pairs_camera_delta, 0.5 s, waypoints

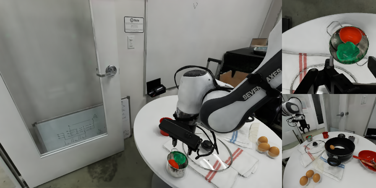R 174 234 585, 0 89 46, -72 -32 62, 58. Camera 612, 1 -89 -46

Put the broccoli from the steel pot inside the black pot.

position x=-2 y=+52 z=+34 rotation rx=+0.4 ry=+6.9 rz=+4.4 grip=+1
